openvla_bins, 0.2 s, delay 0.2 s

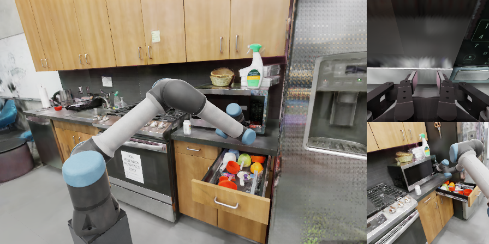R 388 21 1195, 42 31 85, 88 9 -47, 33. Camera 483, -6 -95 -31

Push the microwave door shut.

128 128 129 128 128 128 100
